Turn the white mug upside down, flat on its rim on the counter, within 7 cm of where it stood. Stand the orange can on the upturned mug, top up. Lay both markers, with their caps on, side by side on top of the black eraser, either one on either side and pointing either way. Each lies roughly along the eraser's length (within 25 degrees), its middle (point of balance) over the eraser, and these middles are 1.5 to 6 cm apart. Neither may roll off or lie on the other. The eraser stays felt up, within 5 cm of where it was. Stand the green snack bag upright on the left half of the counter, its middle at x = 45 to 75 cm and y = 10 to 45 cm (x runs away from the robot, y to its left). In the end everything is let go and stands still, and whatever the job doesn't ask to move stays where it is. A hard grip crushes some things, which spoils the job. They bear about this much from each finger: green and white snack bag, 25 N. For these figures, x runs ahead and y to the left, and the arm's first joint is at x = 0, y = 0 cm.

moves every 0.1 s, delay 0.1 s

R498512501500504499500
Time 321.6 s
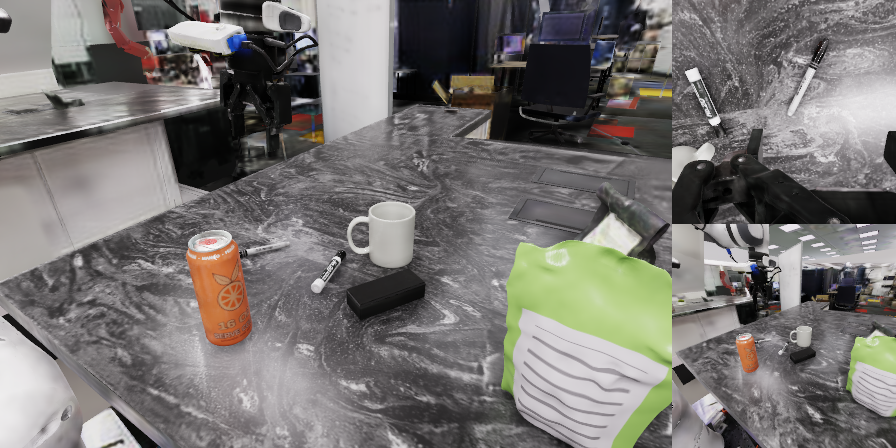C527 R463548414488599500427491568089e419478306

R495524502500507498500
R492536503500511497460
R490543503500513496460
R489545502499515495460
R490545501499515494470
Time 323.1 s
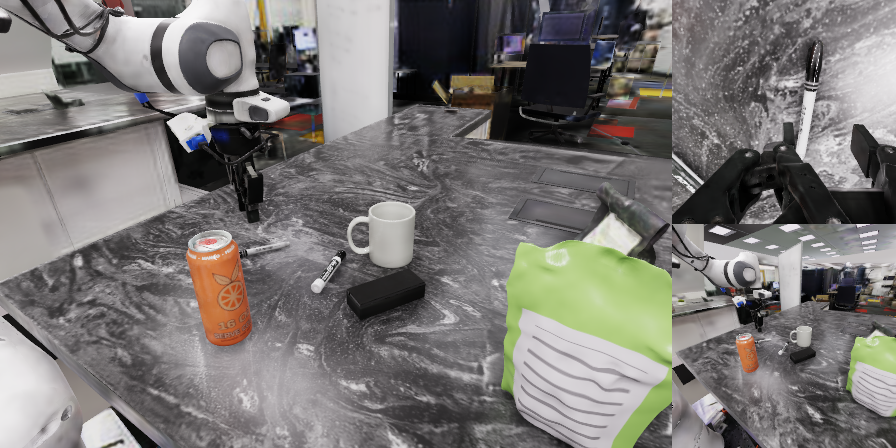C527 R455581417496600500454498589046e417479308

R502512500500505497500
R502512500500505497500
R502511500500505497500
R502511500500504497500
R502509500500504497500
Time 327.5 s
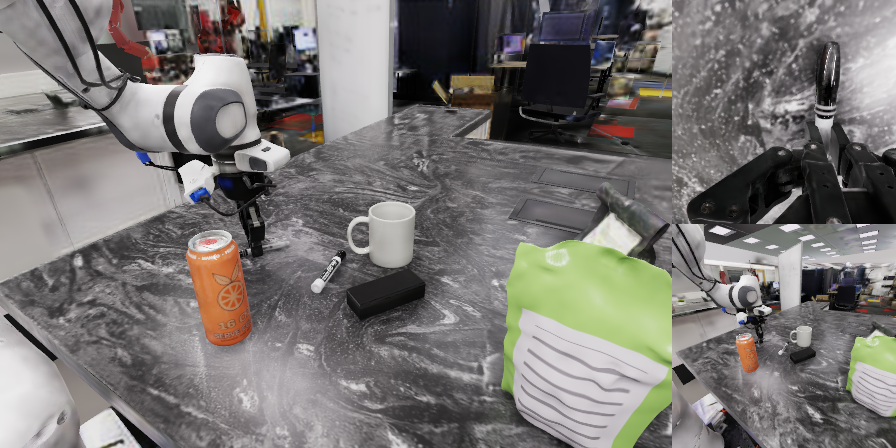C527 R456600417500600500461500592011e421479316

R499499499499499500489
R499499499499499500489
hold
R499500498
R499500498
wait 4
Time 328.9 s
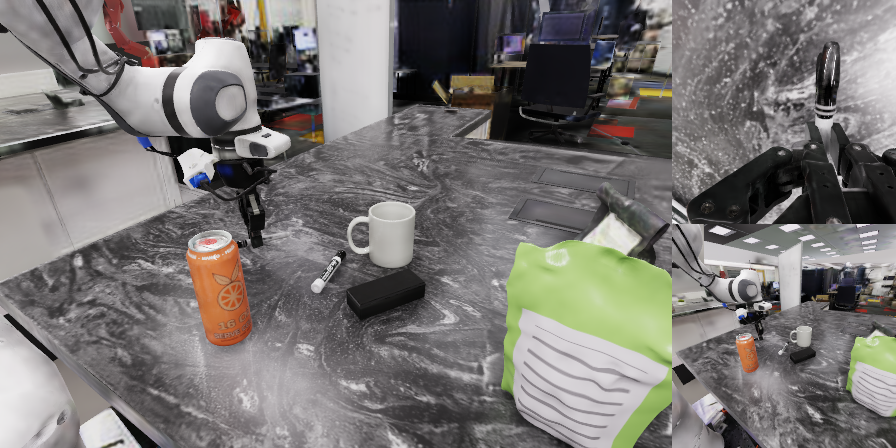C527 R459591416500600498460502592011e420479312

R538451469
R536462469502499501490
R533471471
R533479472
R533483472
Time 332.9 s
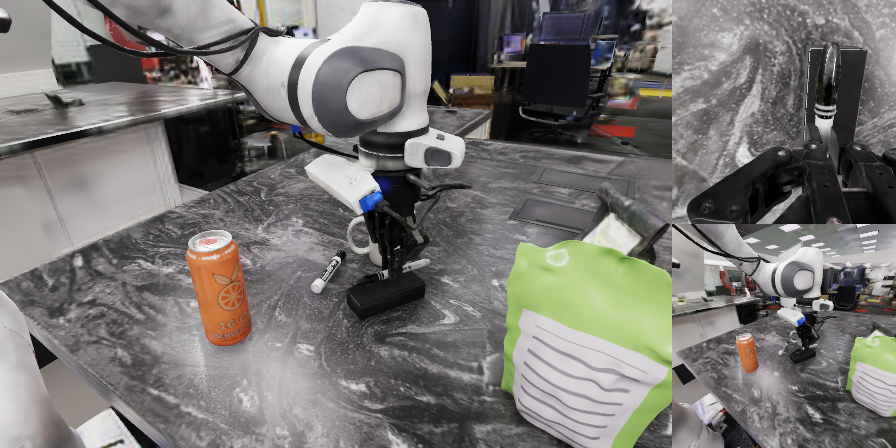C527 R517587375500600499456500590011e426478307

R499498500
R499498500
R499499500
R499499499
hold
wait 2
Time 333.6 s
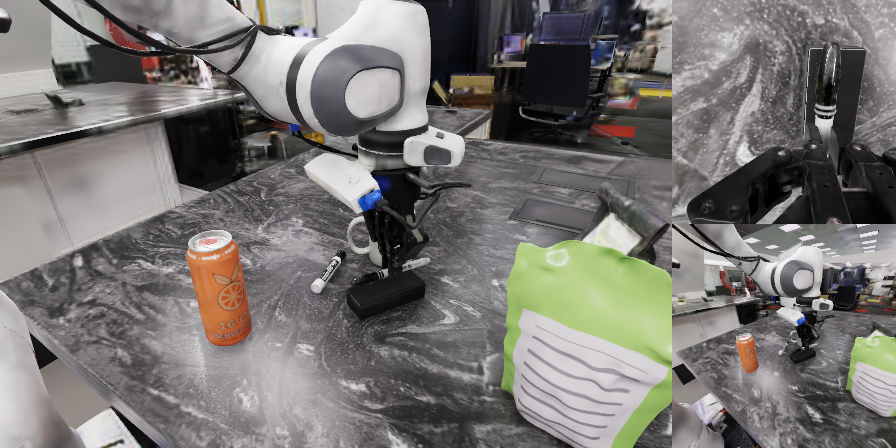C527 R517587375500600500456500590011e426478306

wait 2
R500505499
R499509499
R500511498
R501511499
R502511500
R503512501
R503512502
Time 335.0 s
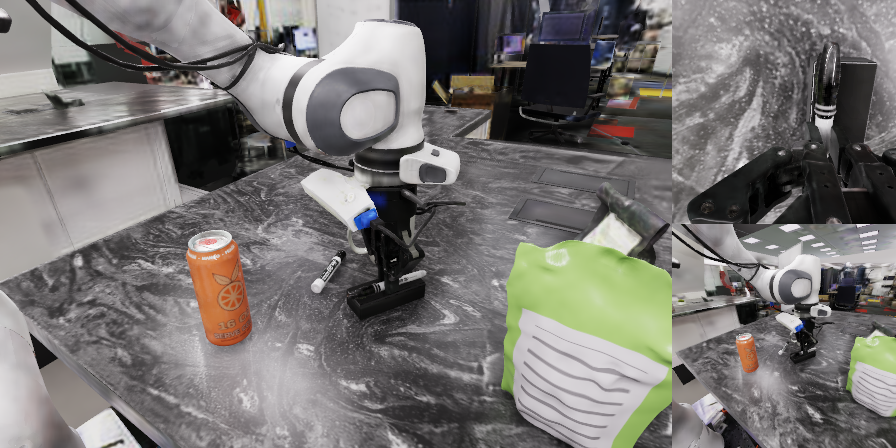C527 R516592373500600500456500590011e426478307

R504504503
R504504503
R504504503500500500514
R503503502500500500506
R503501502500500500506
R502499501
R502498501
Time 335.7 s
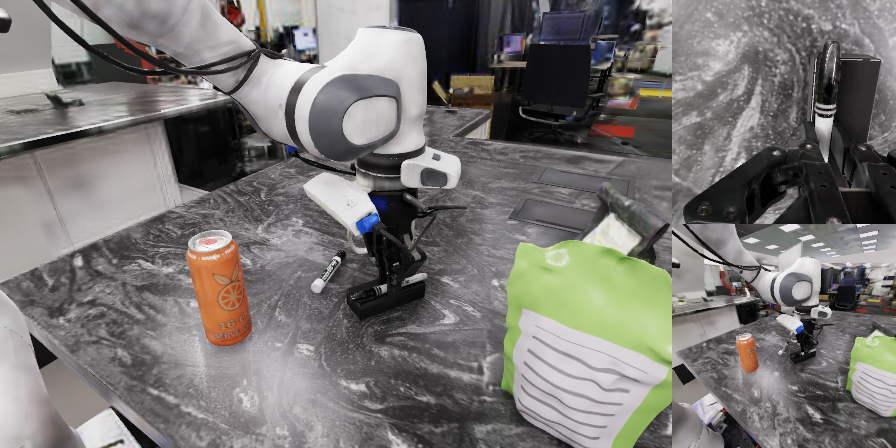C527 R516593374500600500456500590017e427479307

R502497501
R501498501
hold
hold
hold
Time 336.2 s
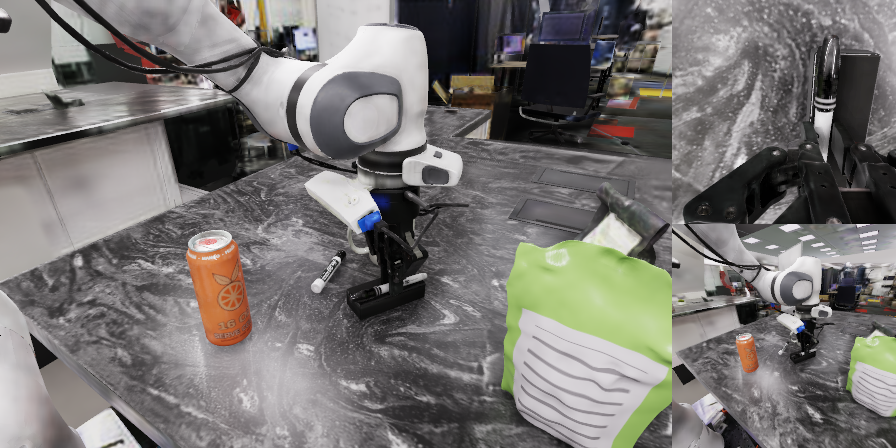C527 R517592374501600500456500590017e427479307

R499491500
R499482500
R494468503500496501529
R489456505500493501529
R478462514500486501526
R468472522500480501517
R460485528500476501508
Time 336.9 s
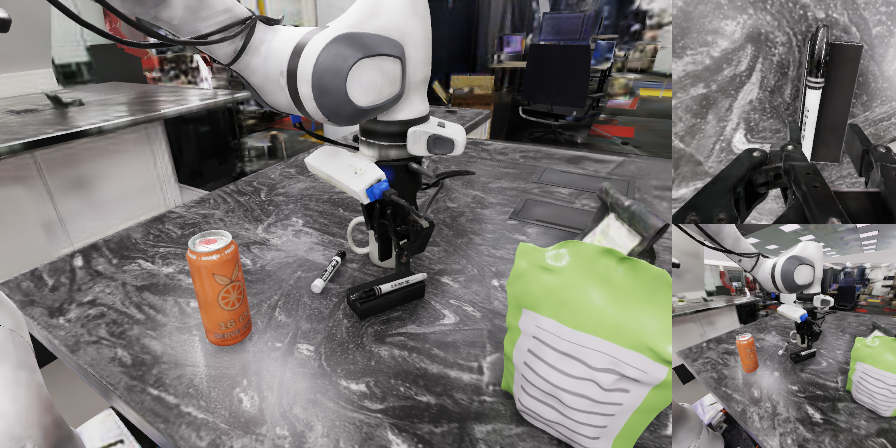C527 R516582378501600500446500584046e425478306

R457494530499474501500
R458497529499473501500
R459498527499473501500
R469498517500481501500
R471499515500483501500
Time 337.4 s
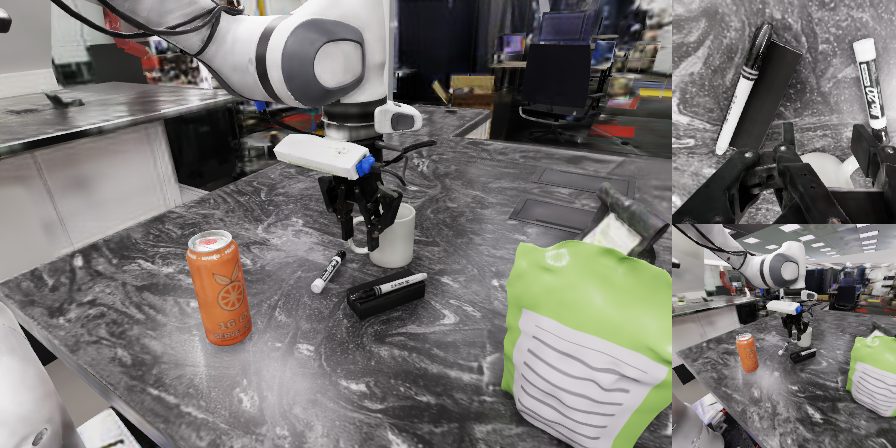C527 R504581390501600500422501563046e423478305

R473499513500484501500
R473499513500484501500
R477499509499488501500
R480503506499491501500
R483506504499493501500
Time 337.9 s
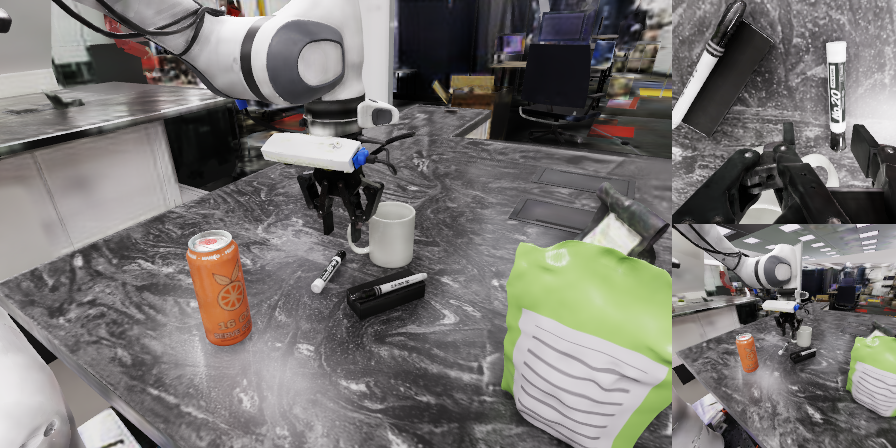C527 R498581395501600500413501549046e423478306

R484508503499493501500
R485510503500494501500
R486510504500494501500
R487510505500495501500
R488510506501495500500
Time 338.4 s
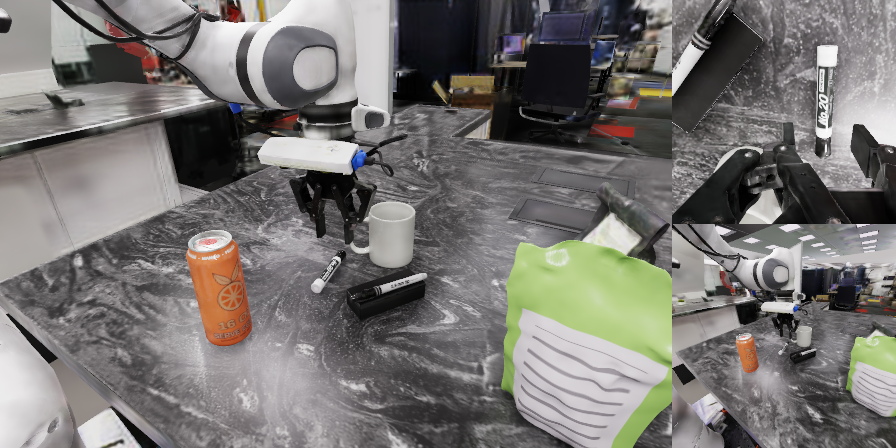C527 R495583396500600499409500542046e424478307

R489509506501496500500
R490507504501497500500
R492505503
R493503502
R493503502
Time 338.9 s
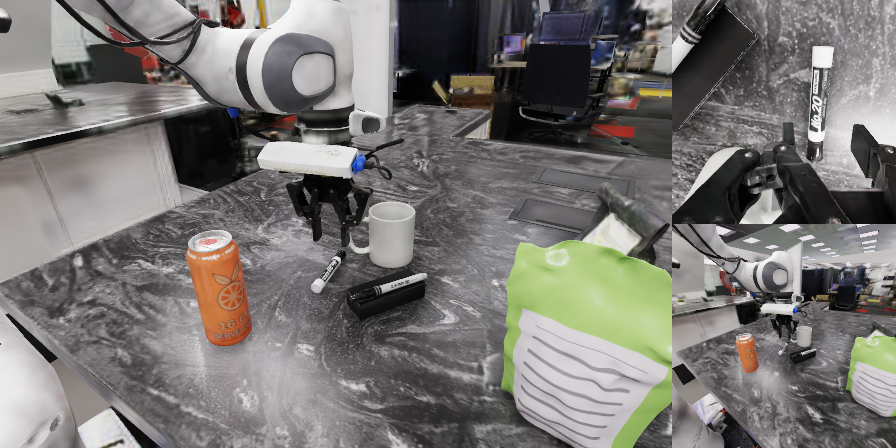C527 R494585397499600498408500539046e424478308

R493502502
R494502502
R496501500
R497500499
R498498498
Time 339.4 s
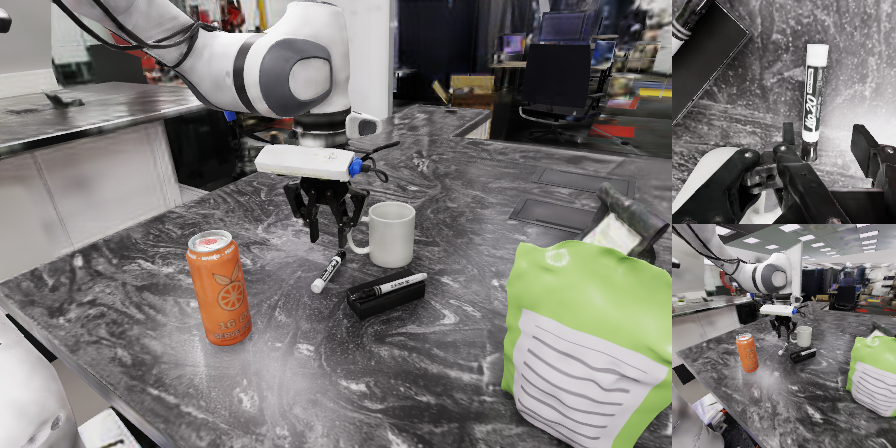C527 R493586398499600499407500538046e424478307

R499498498
R499497499
hold
hold
hold
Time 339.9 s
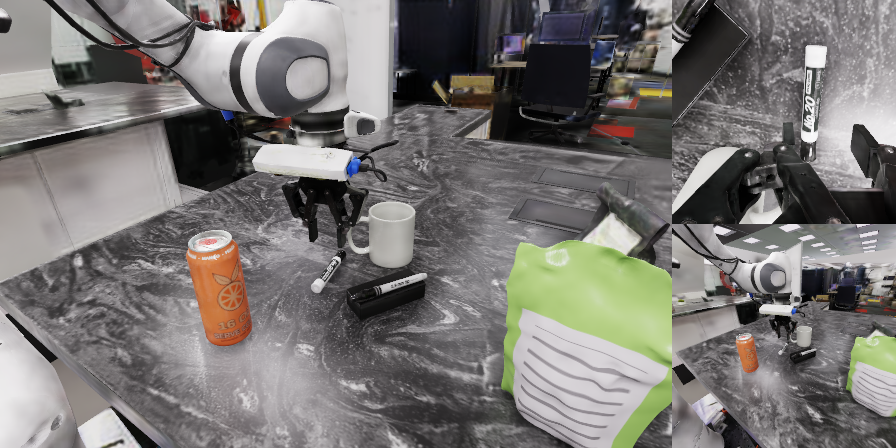C527 R492585398500600500407500538046e423478307

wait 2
R501513500
R501522500
R501523500
R502526501
R502524502
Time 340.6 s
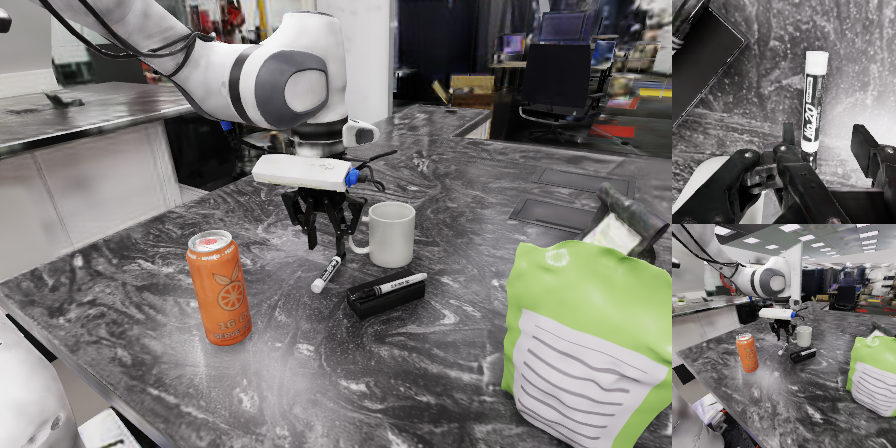C527 R492590397500600500408500538046e424478307

R503522503
R503519503
R503514503
R503512503
R503511503
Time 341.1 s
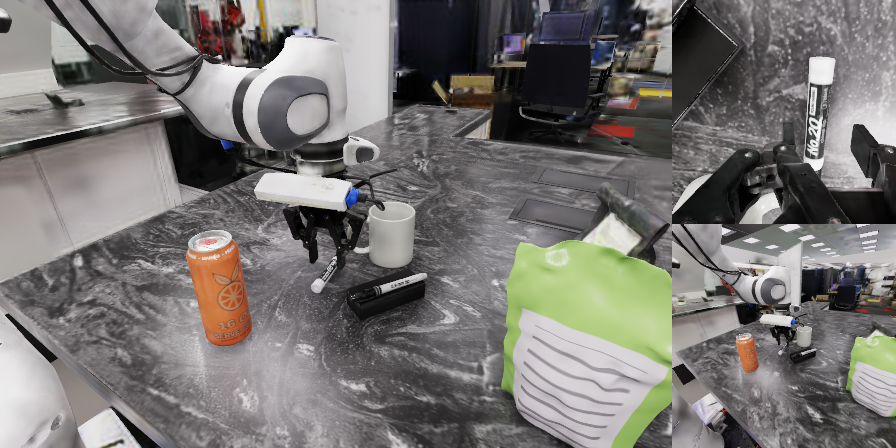C527 R492596396500600500408500538046e426479310

R503512503
R502513503
R502513503
R502510503
R503507503
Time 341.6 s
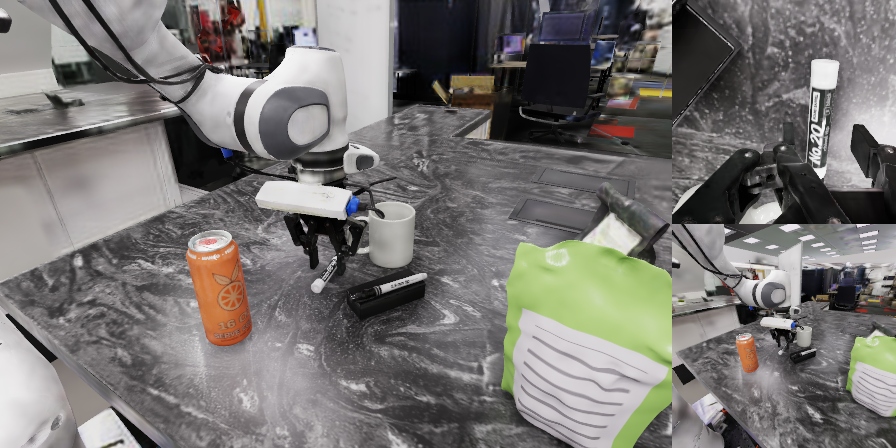C527 R492599396500600500408500538046e426479311

R503505503
R503503503
R503503503
R502503503
R502503503500500500460
R502502503500500500460
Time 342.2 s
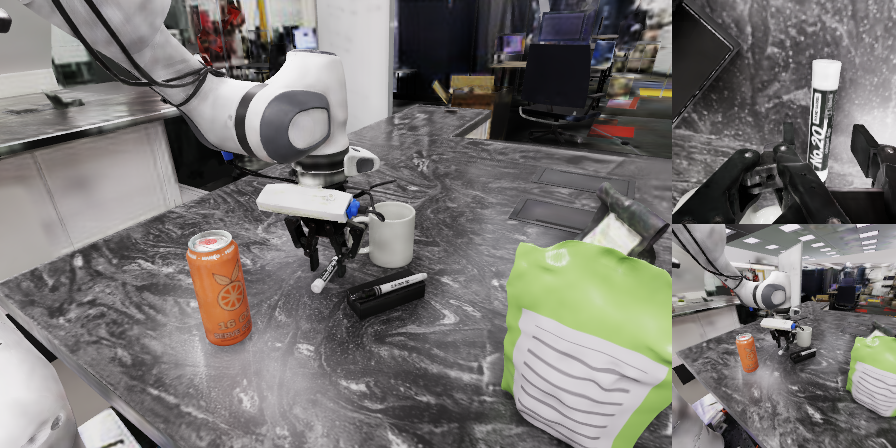C527 R492600397500600500408500538043e427479311

R502501502500500500460
R501500502500500500467
R501498502500500500477
R501498502500500500484
R501498501500500500484
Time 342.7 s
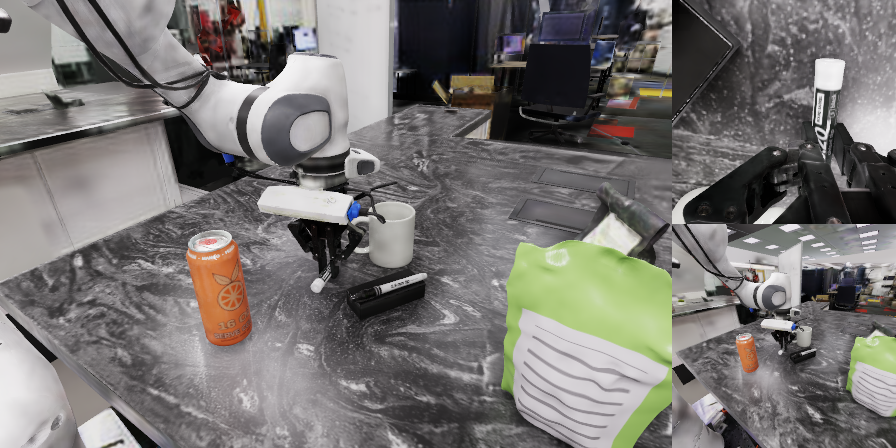C527 R492600397500600500408500538017e427479312

R500499501500500500484
hold
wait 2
R492490503
R484480506
R483470495500505500490
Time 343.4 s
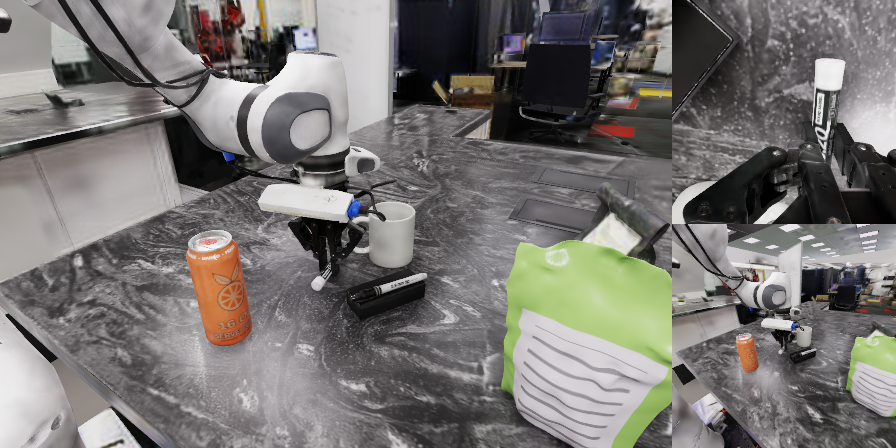C527 R492599399500600501407500538017e426479311

R483462481499509500490
R486465464499515500490
R488470453499518500490
R495479445499521500490
R500486441499522500490
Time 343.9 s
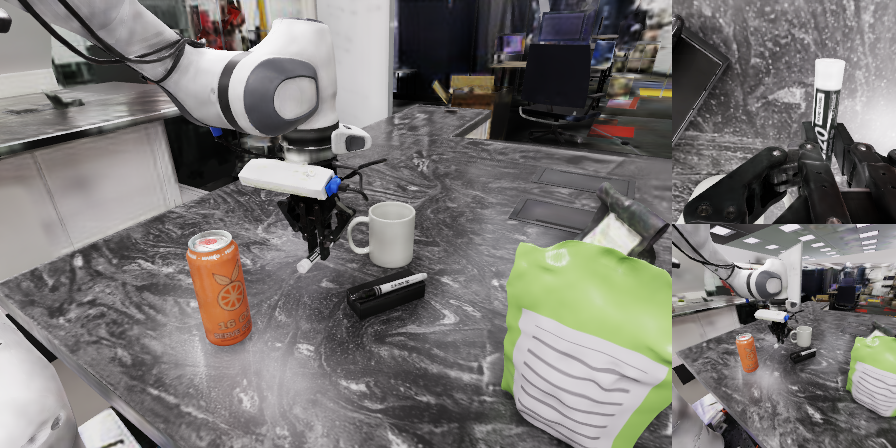C527 R488588393499600500414499552017e421478304

R512491445499523500490
R521495450499523499490
R530498460499523499490
R536500469498523499490
R527501478498517499490
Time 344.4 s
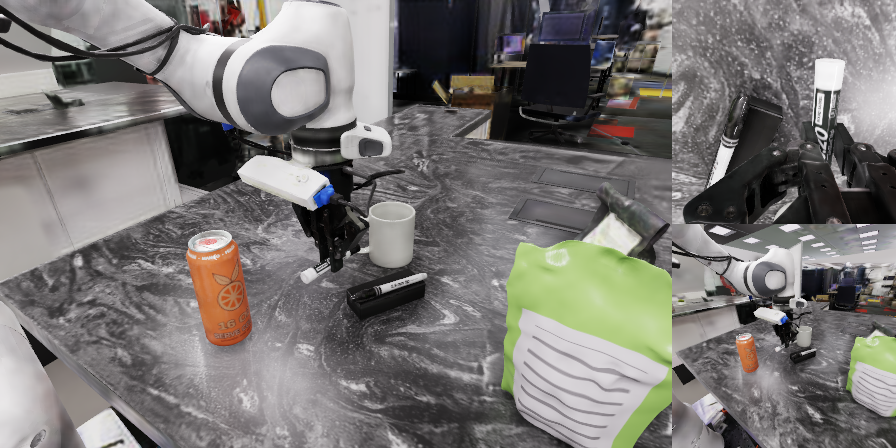C527 R496586379499600502432498573017e416479298

R528501490498515499490
R529502499498514499490
R530502503497513499490
R526502503497510499490
R524503502498509499490
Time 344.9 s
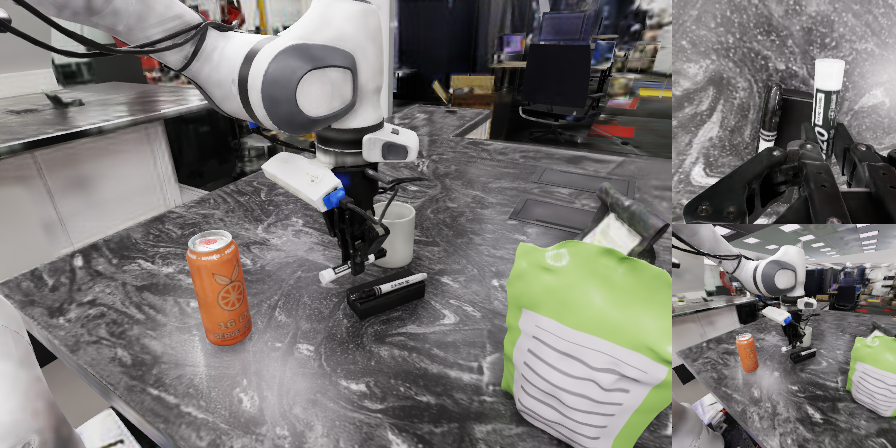C527 R504586379498600502445498583017e419479301

R522502501498508499490
R520501500498507498490
R519501500498507498490
R517501500498506498490
R517501499498506498490
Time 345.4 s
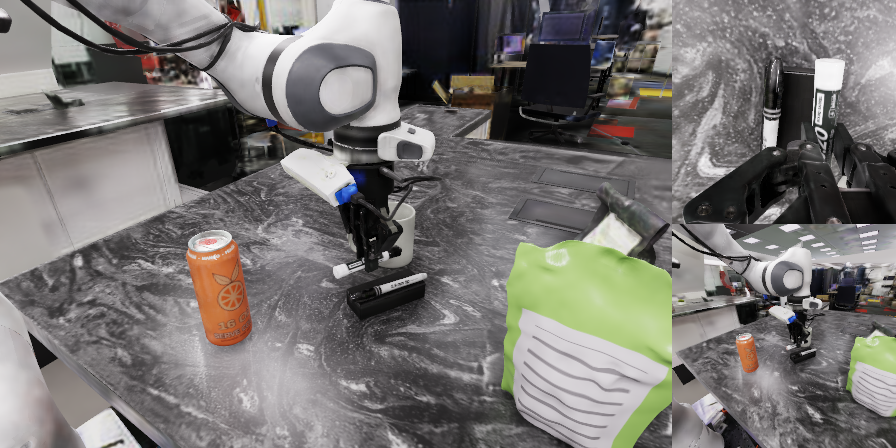C527 R509586381498600501451498587017e423478305

R517501499498506498490
R516501498498505498490
R513501497498504498490
R510501495498503498490
R508500494
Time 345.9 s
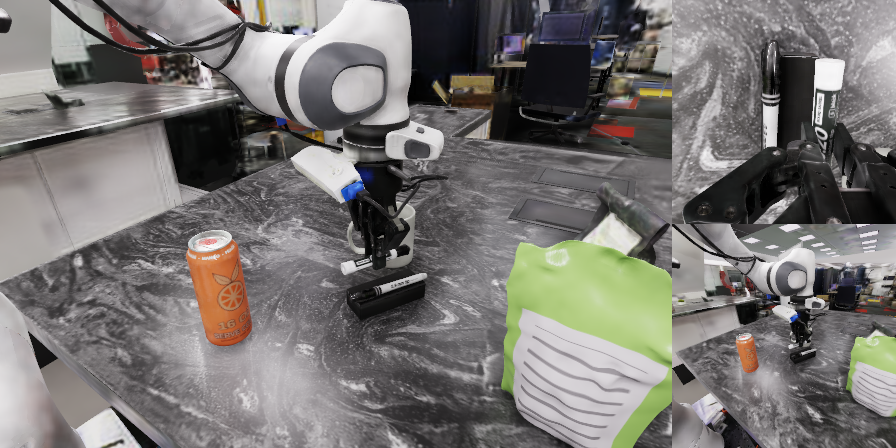C527 R511586383498600501455498589017e426478307

R507500494
R507500493
R506500494
R504500496
R502500498
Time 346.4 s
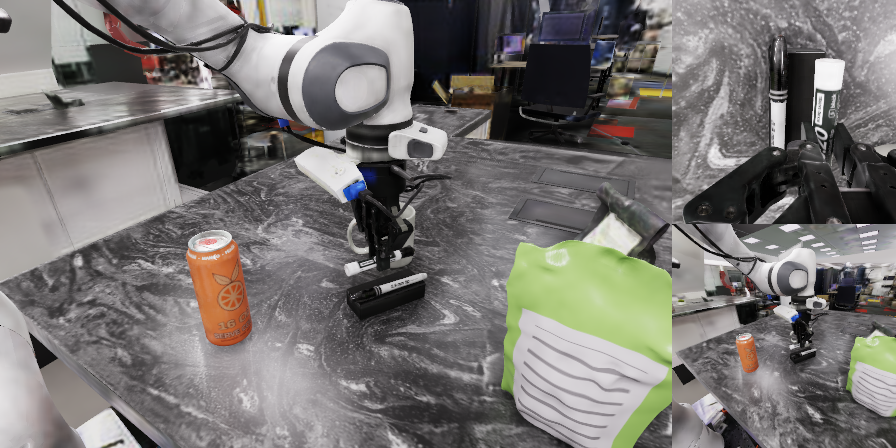C527 R513586381500600500457500590017e426478308

hold
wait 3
R499505501
R499509501
R499512500
R498512500
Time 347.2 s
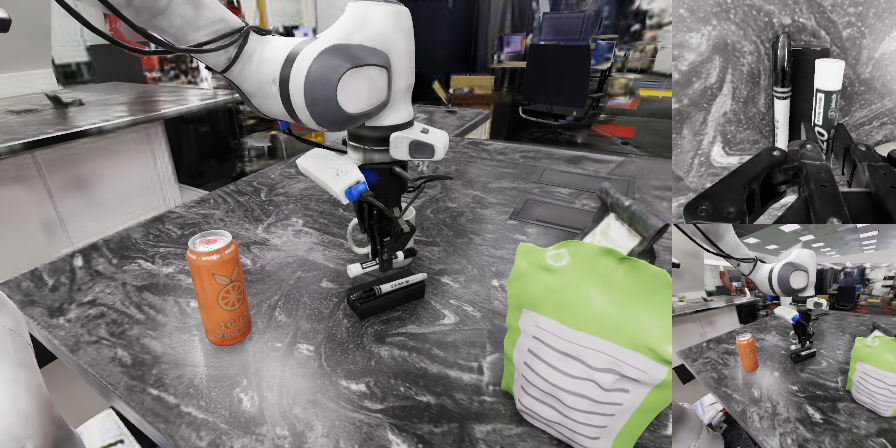C527 R514587381500600500457500590017e427479308

R497513499
R497512499
R496512498
R496510498
R496507498
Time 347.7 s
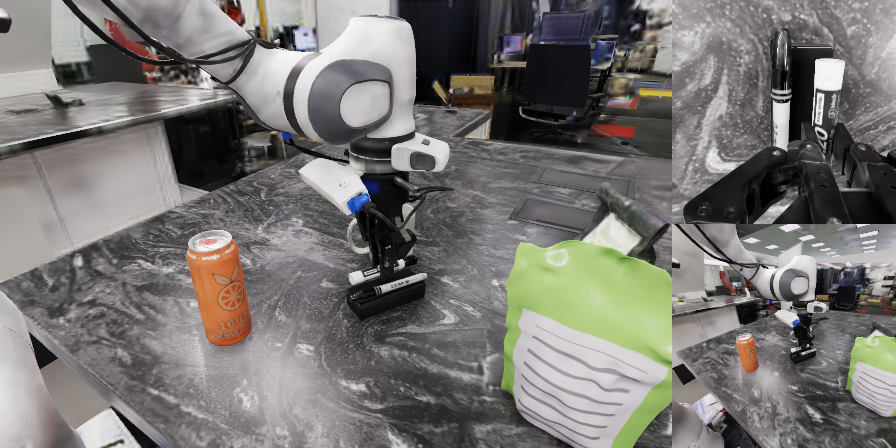C527 R514591381500600499457501590017e428479310

R496505498
R496503498
R496502498
R496502498
R496502498
R496502499501499500514
R497500499501499500506
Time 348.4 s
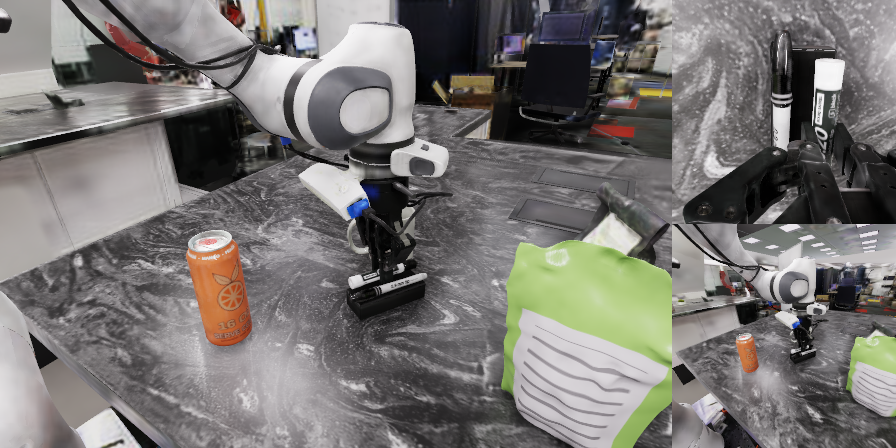C527 R514593381500600499457501590017e428479310

R497499499501499500506
R498498500
R498497500
R498498500
R498499500
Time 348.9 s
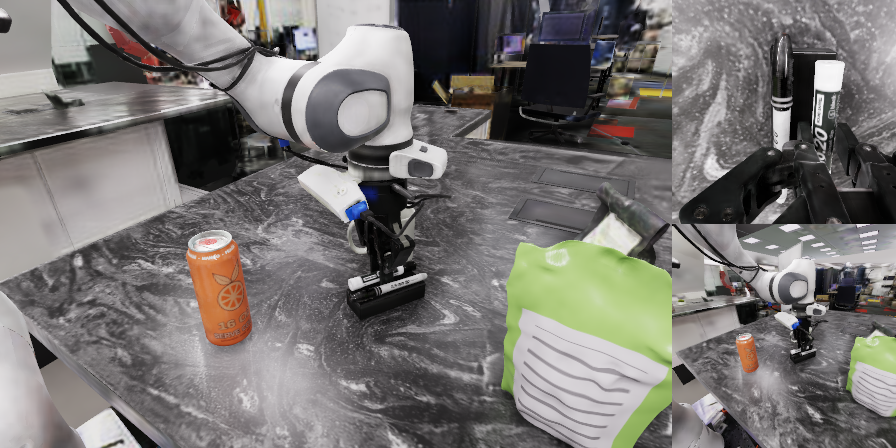C527 R514592381500600500457500590023e428479310

hold
hold
hold
hold
hold
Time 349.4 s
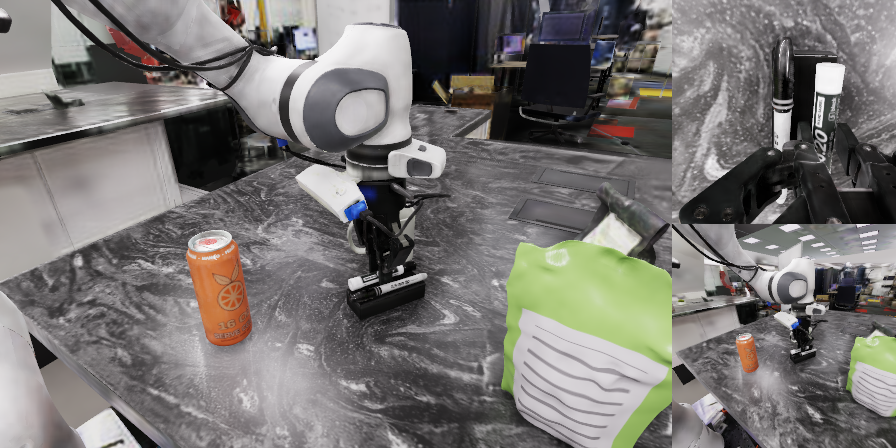C527 R513592381501600500456500590023e427479309

R500492501
R500484501
R500466501501501500500
R500451500501502499500
R498438504502505495540
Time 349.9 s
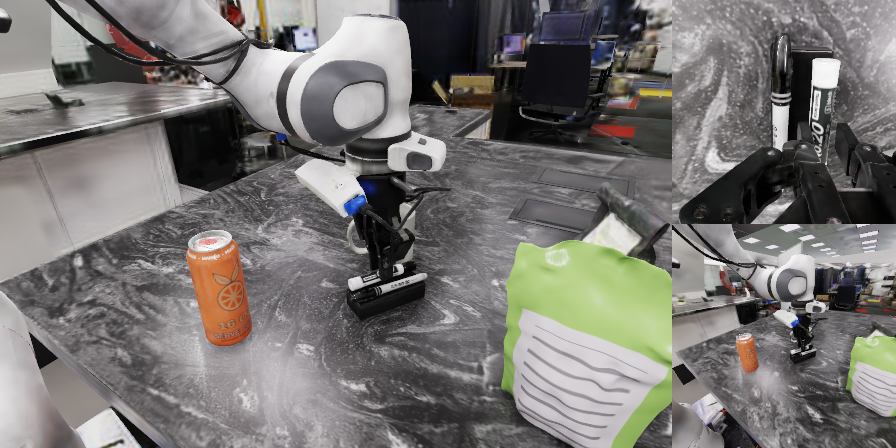C527 R514587381502600502456499590023e424479307

R495432508503508490540
R490446517503511485540
R485462523502513482540
R483481529502514480540
R484495532503515478537
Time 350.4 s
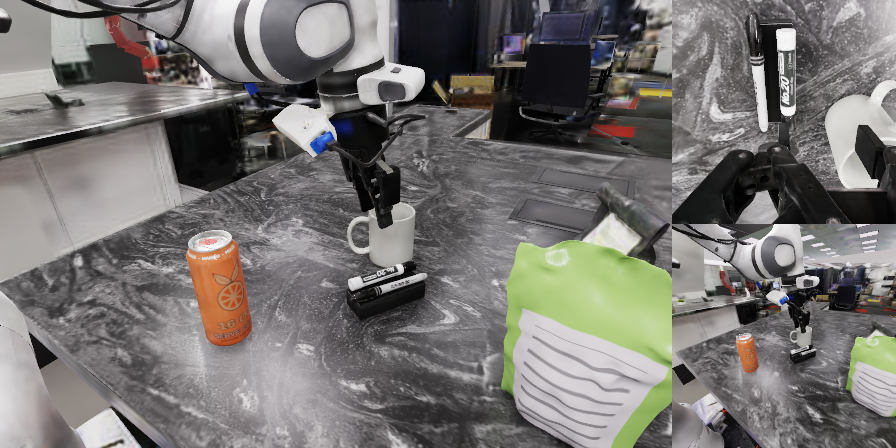C527 R511567390519598508465500594061e415479301

R486502533504515477528
R488503531504515478519
R494501520503512484510
R496499517503511485500
R500497516504510486500
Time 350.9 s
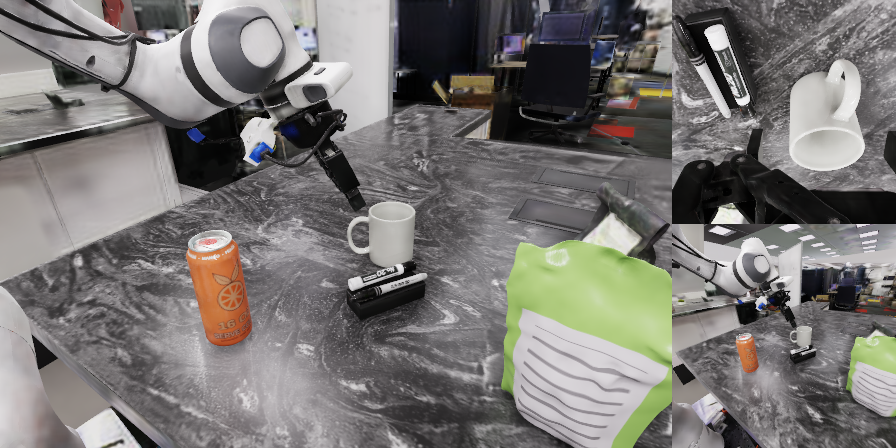C527 R504568401541591508477502597089e409479302

R500497516504510486500
R500498514503508488500
R501502510502507490500
R503505507502506492500
R505507506502506493500
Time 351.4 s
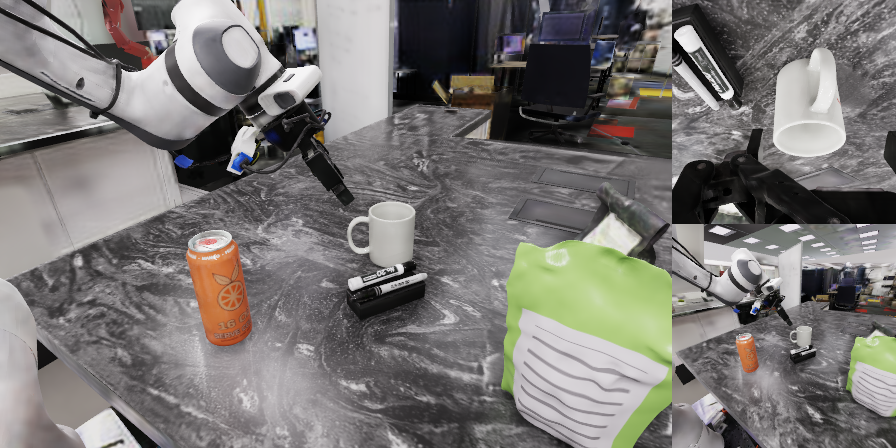C527 R501568407554584507485501599089e406480305

R505508506502505494500
R505509507501505494500
R504509508501504494500
R504508508501504495500
R504506507502503496500
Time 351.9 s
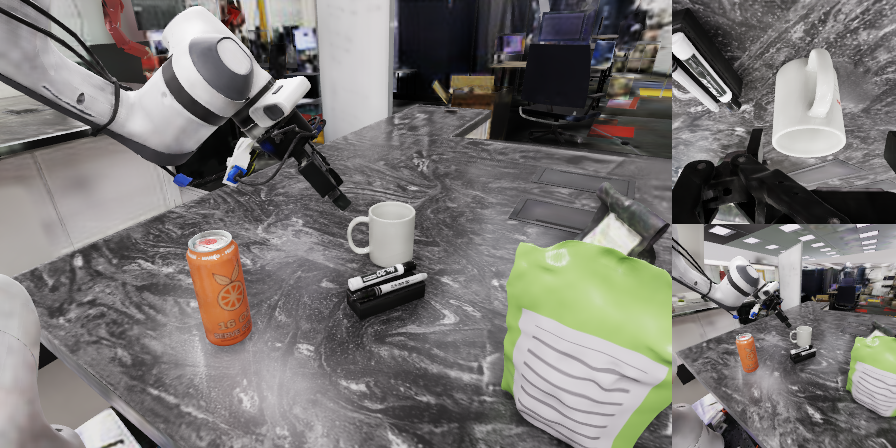C527 R501571408559580506489501599089e405480307

R505503506502502498500
R506502505
R506501504
R506501504
R506501504
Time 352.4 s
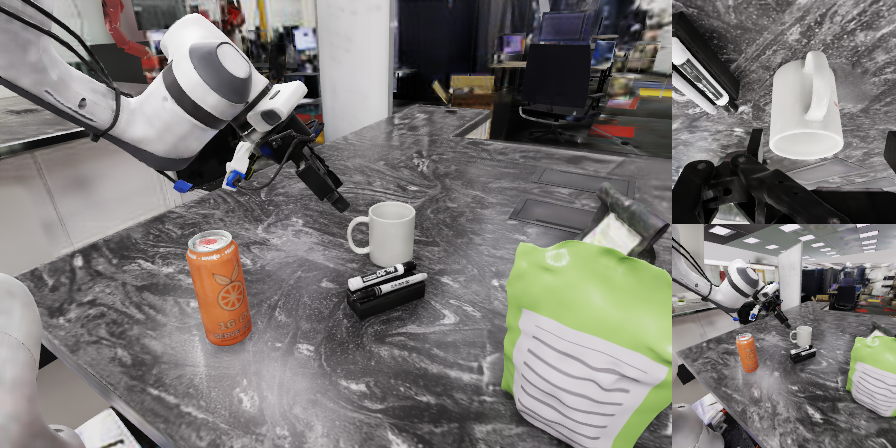C527 R501571409560580506490500599089e405480308

R505501504
R503501504
R502499504
R501498503
R501497502
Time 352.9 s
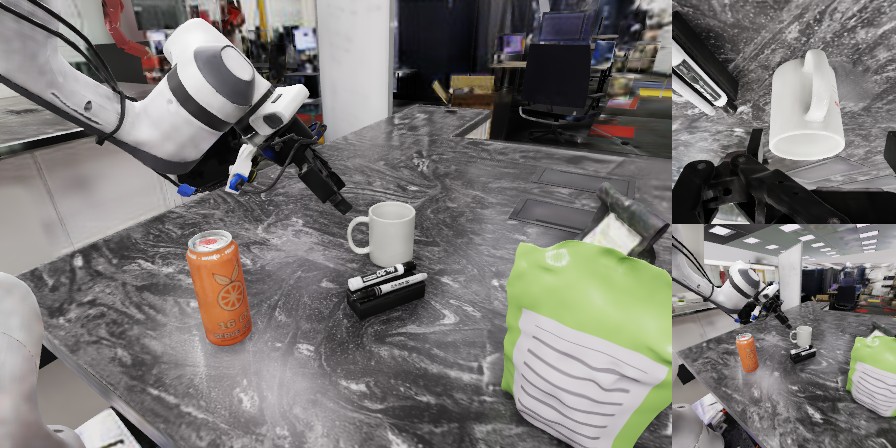C527 R502572409561579506491499600089e406480309

R501498501
hold
hold
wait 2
R509507499499504500500
R519514500499508500500
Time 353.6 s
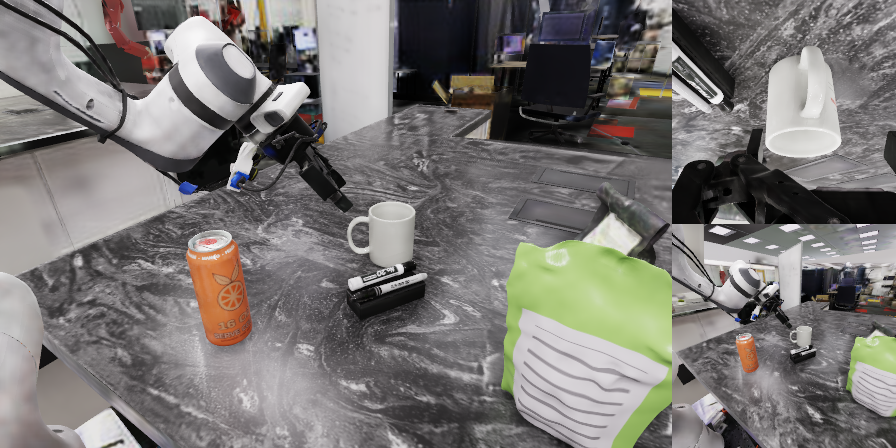C527 R503572410561579506491499600089e408480310

R528522500499508500500
R533527502499507501500
R525521503499504501500
R523519504
R520516505
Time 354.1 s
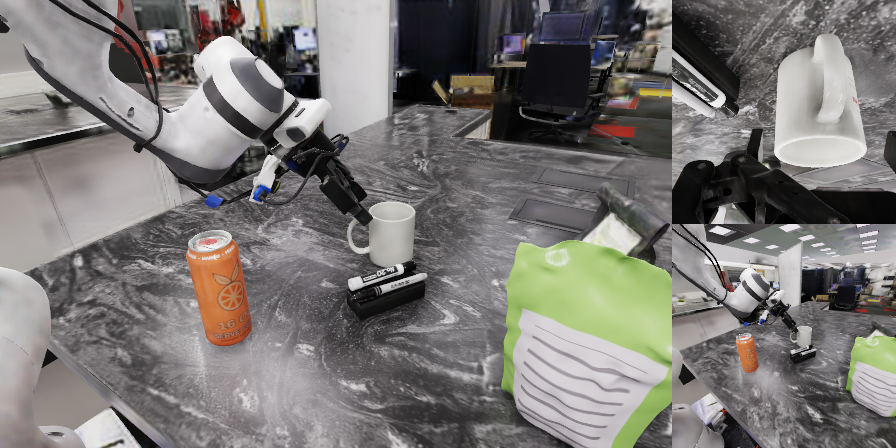C527 R513579409562579501498500600089e416479316

R516512505
R515511504
R513509505
R512508505
R509506504
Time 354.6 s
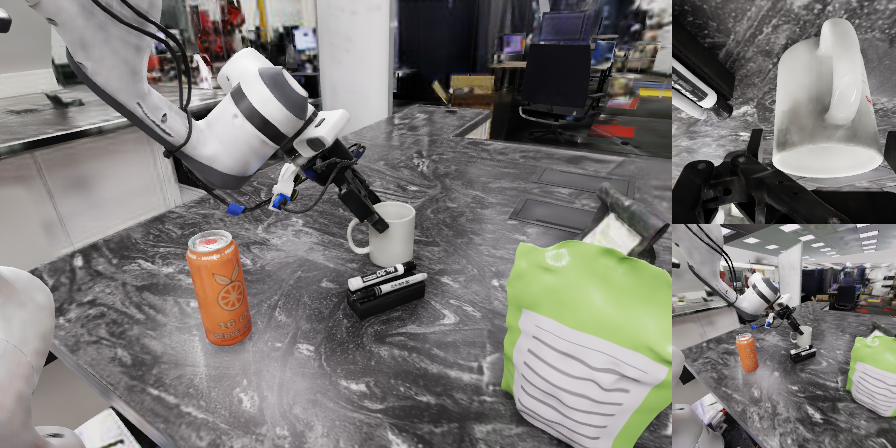C527 R519583409562578499499501600089e424480319

R508506504
R508505504
R508505503
R508505503
R506505503
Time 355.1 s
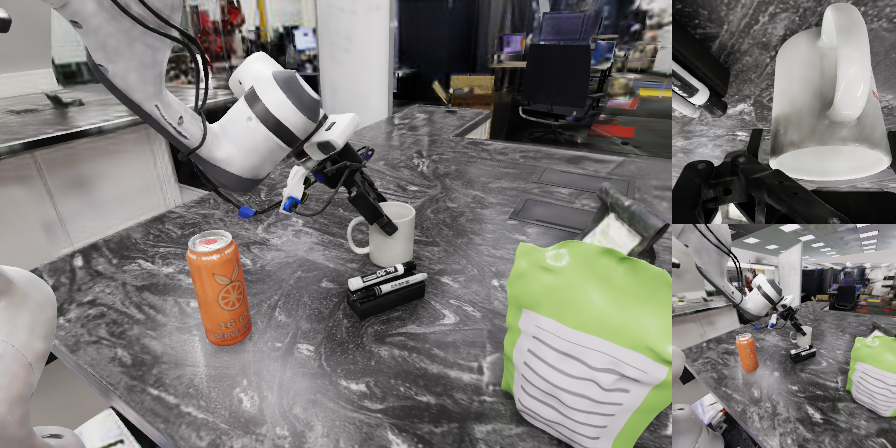C527 R523584409562578499499501600089e427480320

R503504503
R501503503
R500502502
R499501502
hold
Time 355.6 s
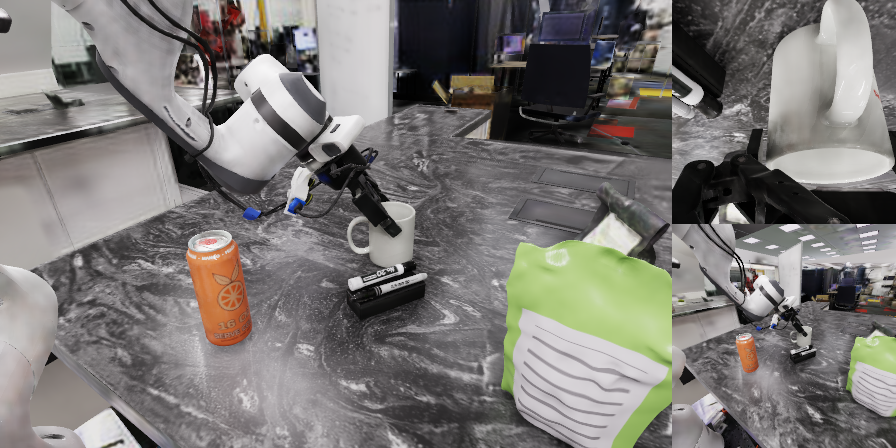C527 R523585410562579500499501600089e429480320

hold
hold
hold
R499501498500500500460
R499501499500500500460
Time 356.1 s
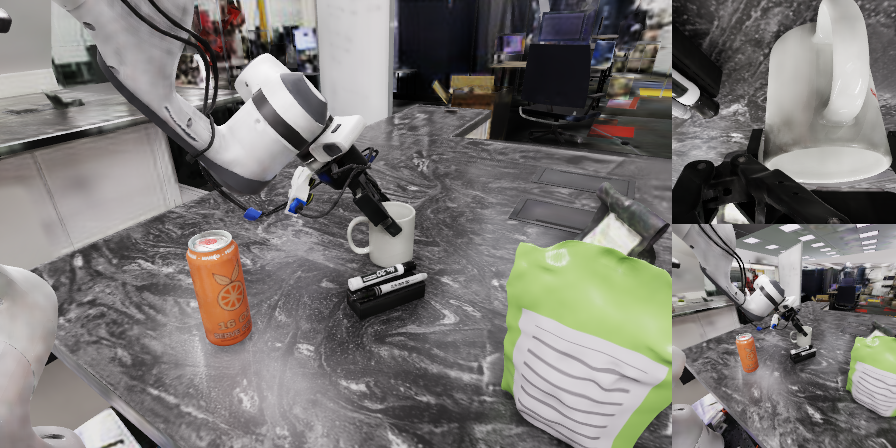C527 R524585410562579501499500600087e429480320

R498500499500500500460
R498501499500500501460
R498501499500500501460
R498501499500500501460
R498501499
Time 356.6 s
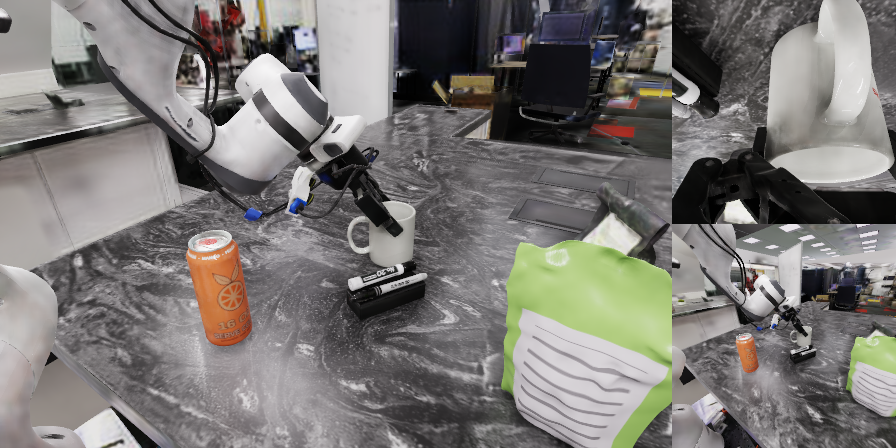C527 R524585410562579501499500600082e429480320

R498501499
R498501499
R498501499
R498501499
R498501499
R498501499
R498501499
R498501499
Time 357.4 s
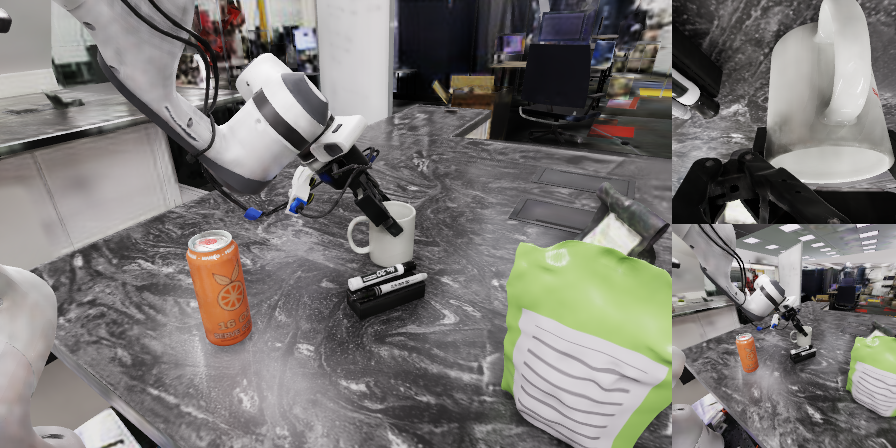C527 R524585410561579501499499600082e429480320

R498501499
hold
hold
R500493499500501504490
R500485500500503509490
R502483500500505515490
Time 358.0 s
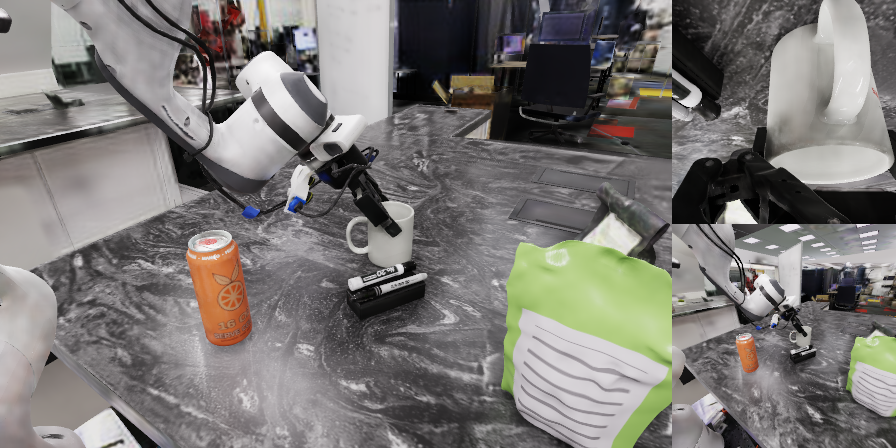C527 R522585410557582501500499600082e429480320

R505481501500506519490
R509480503499506522490
R511481505499506523490
R513483509500506524490
R514486511501506525490
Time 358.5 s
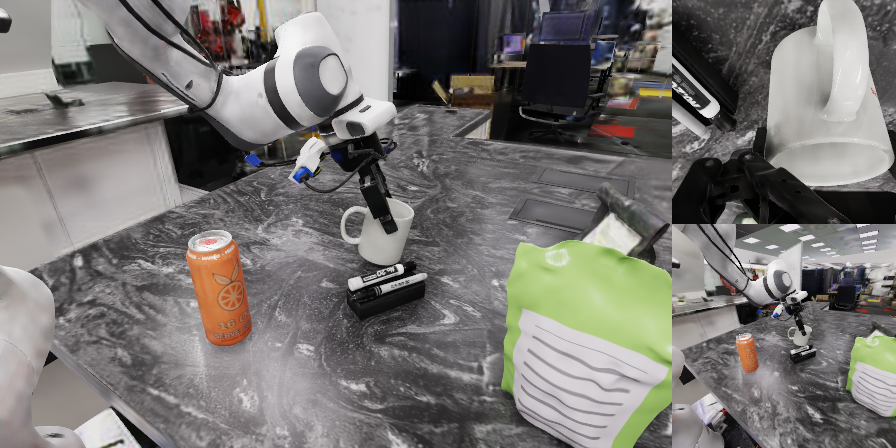C527 R521582408532595499509498600082e431480320

R514489512501506526490
R515491511502506527490
R516492511503506527490
R517493510503506527490
R518494509504507527490
